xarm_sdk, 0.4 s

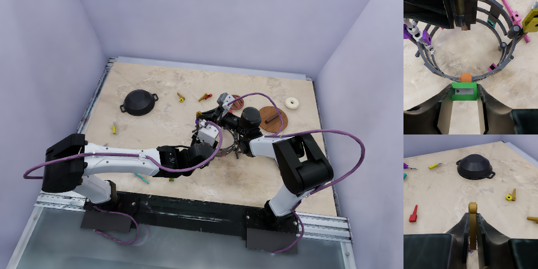R 340 -9 171, 37 93 0, 93 -37 0, 8. L 218 -39 136, 78 -36 -51, -42 -91 0, 31. Camera -118 -37 864, 47 3 -88, 10 -99 2
right.set_servo_cartesian([339.7, -9.4, 170.6, 143.3, -89.7, 104.9])
right.set_gripper_position(78)
left.set_servo_cartesian([218.4, -39.4, 135.7, 180.0, -59.5, -24.9])
left.set_gripper_position(302)

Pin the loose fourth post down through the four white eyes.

right.set_servo_cartesian([338.4, -9.1, 167.7, 190.2, -89.4, 57.9])
right.set_gripper_position(0)
left.set_servo_cartesian([218.6, -39.5, 135.7, 180.0, -59.5, -24.9])
left.set_gripper_position(2)
